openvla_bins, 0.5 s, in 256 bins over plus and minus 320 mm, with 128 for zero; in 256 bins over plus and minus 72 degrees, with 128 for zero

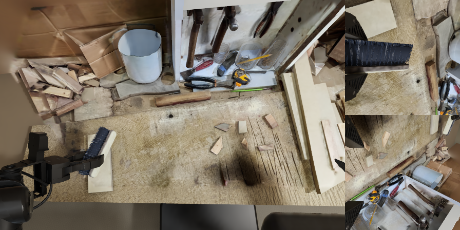R 480 80 574, -63 -34 70, 41 -91 -7, 93. L -269 146 703, 46 -6 88, 88 11 -46, 59. Camera 864, -1 -36 -93

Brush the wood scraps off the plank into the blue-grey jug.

88 119 122 146 126 85 200 183 114 115 125 158 146 42
